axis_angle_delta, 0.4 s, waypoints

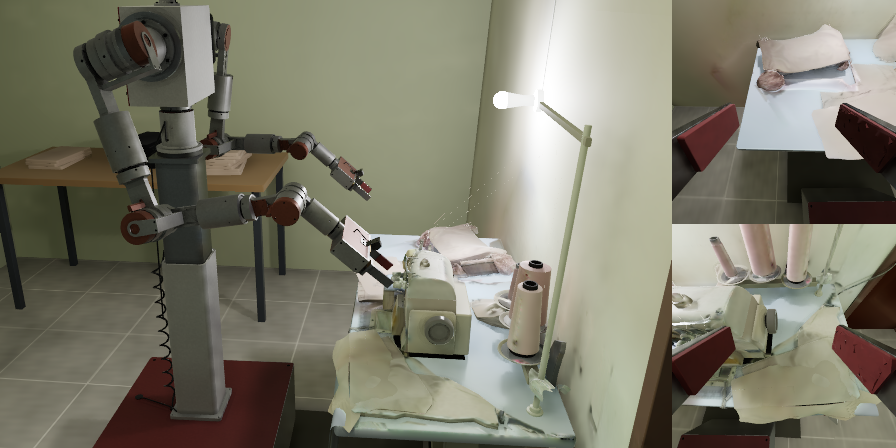R 628 -413 270, 75 3 -66, 0 -100 -4, 84. L 560 411 219, 75 0 -66, -2 -100 -1, 84. Base. Camera 604 -1802 903, -7 94 -34, 100 7 0

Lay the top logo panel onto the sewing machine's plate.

right position: 0.0 0.0 0.0
left position: 0.0 0.0 0.0
base: 1.7 -1.2 -0.1
